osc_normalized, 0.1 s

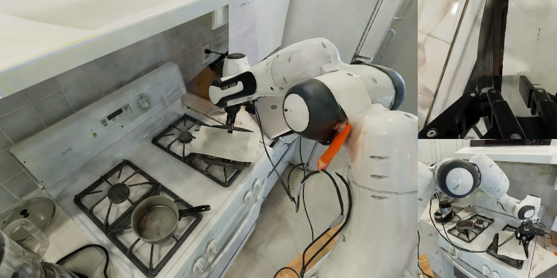R 657 -157 92, 0 -1 -100, -66 75 -1, 25. Camera 75 339 786, 59 -38 -71, -55 -83 -1

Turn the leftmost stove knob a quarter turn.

[0.000, 0.000, 0.000, 0.000, 0.000, 0.000, 0.39]
